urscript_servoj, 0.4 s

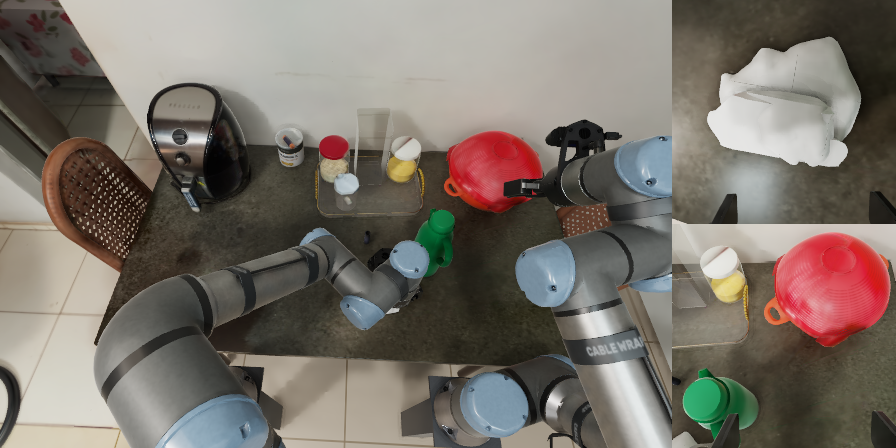R joints -72 -53 -112 -77 82 15, 375 -360 427, 50 1 -87, 1 -100 0, 88. L joints -134 -95 -122 -53 90 -67, 230 -110 88, 0 0 -100, 38 -93 0, 88. Camera -88 18 1035, 52 3 -85, 5 -100 0
servoj([-1.2584, -0.9256, -1.9504, -1.3394, 1.4236, 0.2670]) # right
rq_move(0) # right
servoj([-2.3452, -1.6560, -2.1282, -0.9279, 1.5698, -1.1635]) # left
rq_move(0) # left

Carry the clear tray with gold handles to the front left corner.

servoj([-2.3452, -1.6042, -2.0821, -1.0240, 1.5698, -1.1635]) # left
